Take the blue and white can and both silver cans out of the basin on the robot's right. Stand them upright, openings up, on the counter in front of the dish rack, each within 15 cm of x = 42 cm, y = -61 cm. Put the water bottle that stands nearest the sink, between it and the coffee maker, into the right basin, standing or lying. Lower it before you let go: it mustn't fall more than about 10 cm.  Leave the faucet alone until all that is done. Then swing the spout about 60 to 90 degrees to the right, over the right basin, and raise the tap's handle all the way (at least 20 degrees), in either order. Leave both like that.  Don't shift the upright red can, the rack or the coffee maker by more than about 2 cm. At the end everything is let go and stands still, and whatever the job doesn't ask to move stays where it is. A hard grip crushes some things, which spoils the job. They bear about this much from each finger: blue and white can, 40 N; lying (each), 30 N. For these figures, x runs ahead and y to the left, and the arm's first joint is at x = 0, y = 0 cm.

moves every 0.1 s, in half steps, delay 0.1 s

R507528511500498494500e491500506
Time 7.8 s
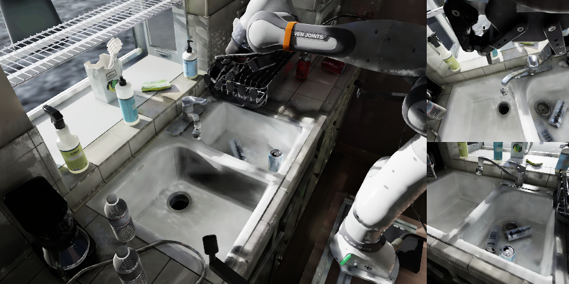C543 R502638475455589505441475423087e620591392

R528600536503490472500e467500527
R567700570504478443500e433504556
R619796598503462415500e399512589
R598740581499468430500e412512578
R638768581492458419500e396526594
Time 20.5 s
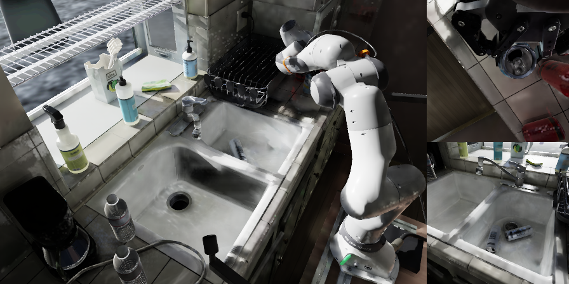C543 R620698586551582524543499410060e599622452

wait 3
R500500498500500502527
R500502498500500502527
R487478491501502504527
R477454481501506504519
R458444463504512509510
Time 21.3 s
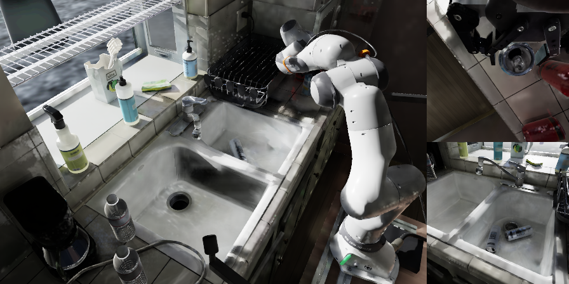C543 R619697585551583523542500409081e599622452

R440442449507518513500
R430462435509526518500
R427484421509530520500
R437502419509532520500
R440516416509532520500
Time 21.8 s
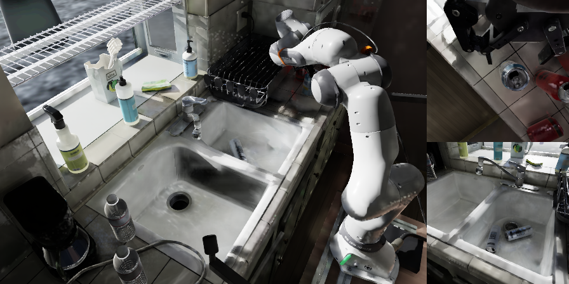C543 R609688579547585522533506406087e597617447

R441522414510534522500
R441528412510536524489
R438532410510536524489
R437534413513534526490
R436538415513534526500
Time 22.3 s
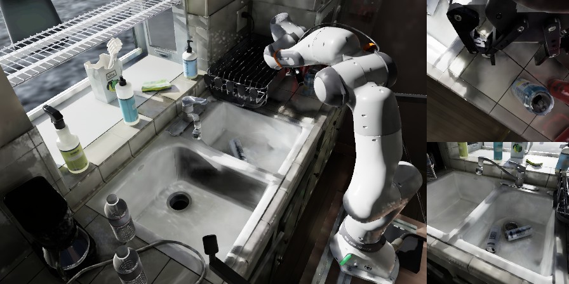C543 R596692566540590517508514401076e596610439

R436540417515534525500
R438540418515534525500
R438542418515534525500
R439542420513536526500
R439542420515538527500
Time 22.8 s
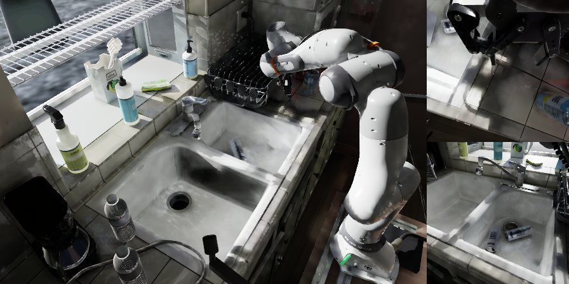C543 R584699553531594515484520403076e597605432

R439542420515540529500
R439540420517542529500
R438540418517542529500
R437540419517542527500
R435540419515542527500
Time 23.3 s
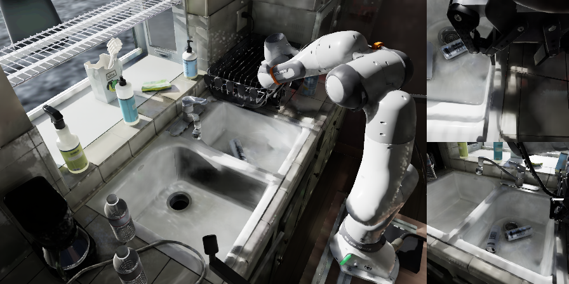C543 R573707541520597516457523413076e598602426

R434540424513542526500
R433542428510544524500
R432544434507544521500
R431546439507544519500
R429548446502542518500
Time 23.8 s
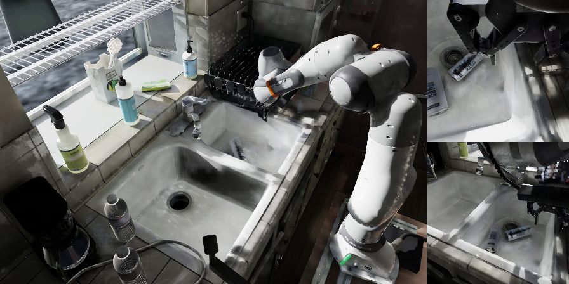C543 R560715530512598517432520429076e598600422

R428550450502542516500
R426556459499542515500
R425560465497542513500
R427566473495540514500
R429566479495538512500
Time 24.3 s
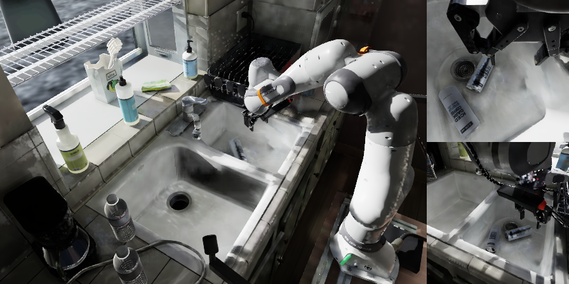C543 R548722521507599513416513447076e594601422

R431566488496536509500
R432568492496534509500
R435572496496532507500
R440572498496528507500
R455558503497522505500
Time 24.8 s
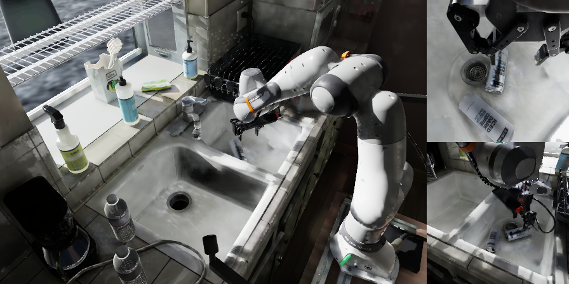C543 R536733515502600506406504467076e587605426

R465552507499516504500
R473546507500514502500
R475544506500512502500
R477540506500510502500
R481534507502508501500
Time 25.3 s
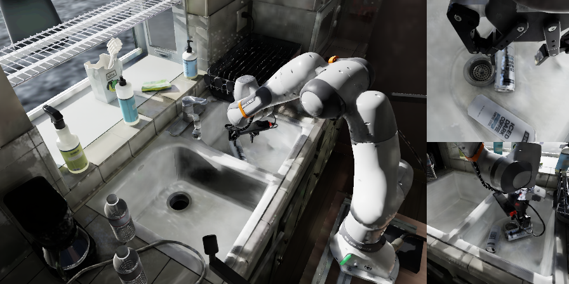C543 R530743514501600502403501477076e581611430

R485530508502506501500
R487526507502504501500
R489526507
R489524507
R489524507
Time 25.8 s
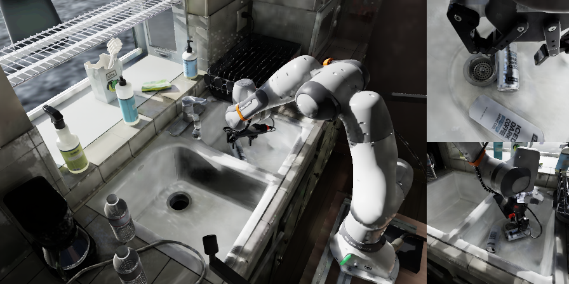C543 R529747514501600502402501479076e579613431

R491522506
R491518506
R493514506
R493510506
R493508506
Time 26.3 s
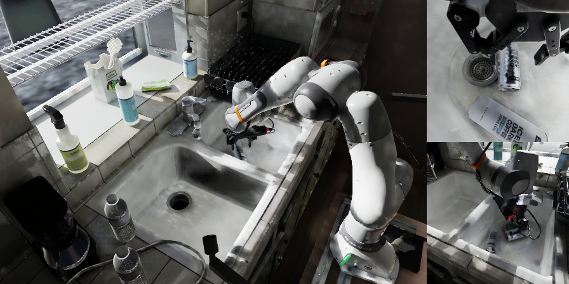C543 R528749514501600502402501479076e578614432

R493508506
R493508506
R495508505
R499506504
R501504504
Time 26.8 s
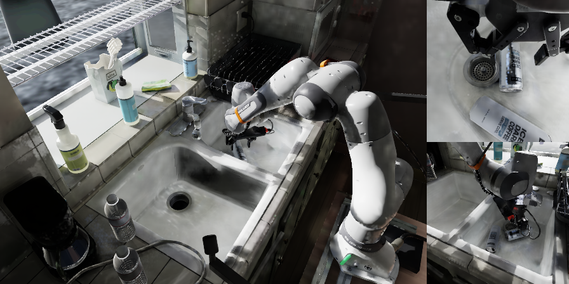C543 R527750514500600503402501480076e578615433

R501502504
hold
hold
hold
hold
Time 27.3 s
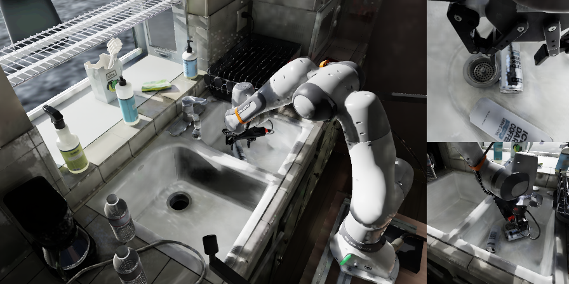C543 R527750515500600503402500480076e578615433

hold
R500526500500502500500
R498554500
R499578502
R497592503
R497580505
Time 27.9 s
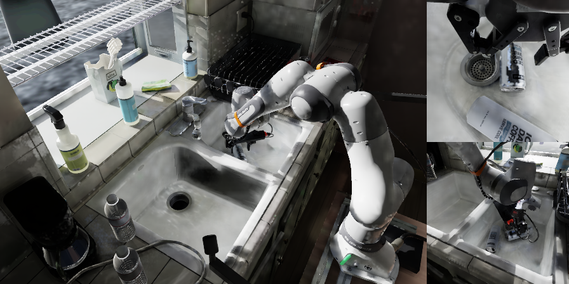C543 R527755515500600503402501480076e577617435

R495562505
R494538508
R493520506
R493508506
R495502503
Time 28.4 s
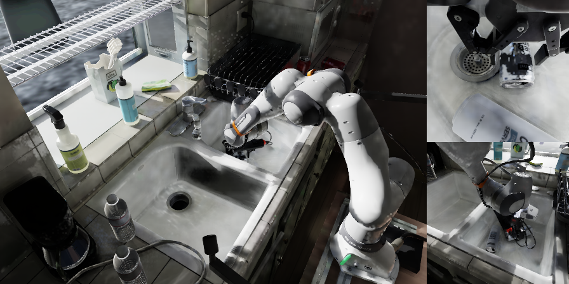C543 R528767515501600503402502481076e573624439

R496498501
hold
R498500499500502502479
R498500500500500502479
R498500499500500500481
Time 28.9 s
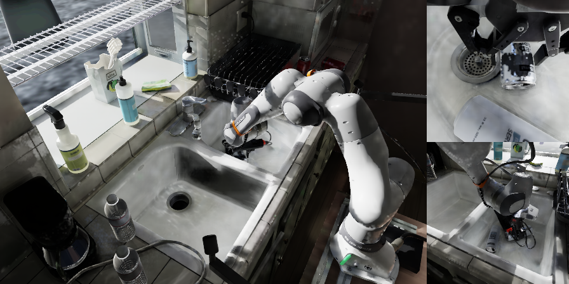C543 R527767516500600503402501482069e573625439

R500500498500498500491
hold
hold
hold
hold
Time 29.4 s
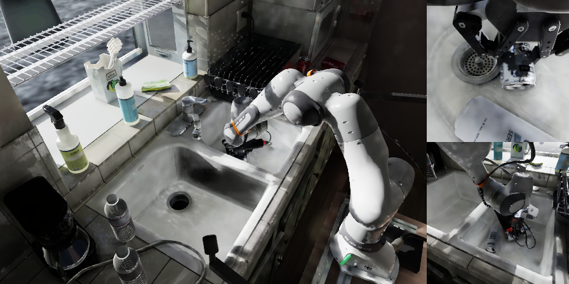C543 R527767516500600503402500482055e573625439

hold
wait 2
R501486498
R501470498
R503432497
R503394497
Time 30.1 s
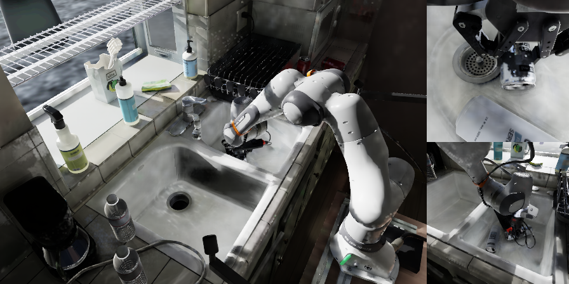C543 R526767516500600503402500481055e573624439

R507376494
R511372487
R517398484
R522426482
R524456482497502495500
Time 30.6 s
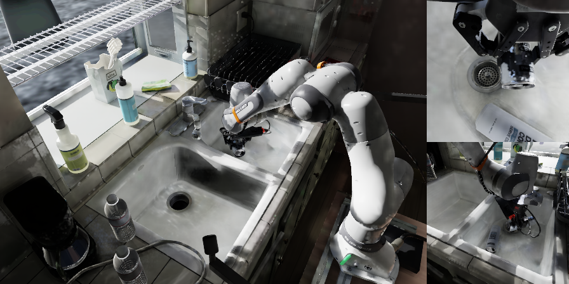C543 R524751517498600504402498481055e577617434

R525474484499502494500
R523482486498502492500
R522484488499502494500
R520484489499502494500
R520484489499502494500
